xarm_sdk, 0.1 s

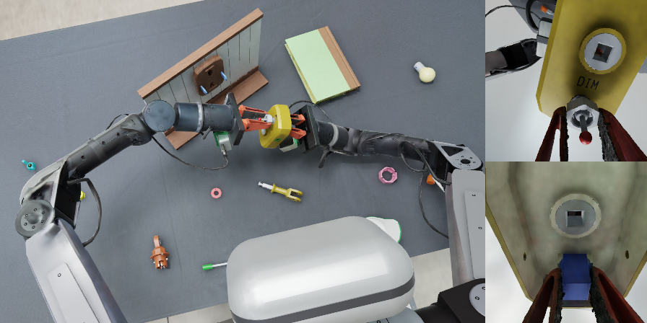R 445 -102 219, 18 78 60, -98 13 13, 18. L 454 -58 242, -13 -93 -35, 94 -1 -33, 21. Camera 164 69 1029, 26 -7 -96, -25 -97 0
right.set_servo_cartesian([444.8, -102.1, 218.8, 11.9, 52.4, 91.9])
right.set_gripper_position(168)
left.set_servo_cartesian([454.3, -58.1, 242.4, -136.4, 61.0, 129.2])
left.set_gripper_position(203)

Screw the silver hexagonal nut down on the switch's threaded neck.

right.set_servo_cartesian([444.9, -101.8, 218.8, 11.9, 52.4, 91.9])
right.set_gripper_position(0)
left.set_servo_cartesian([453.6, -60.1, 241.5, -181.8, 69.5, 79.5])
left.set_gripper_position(26)
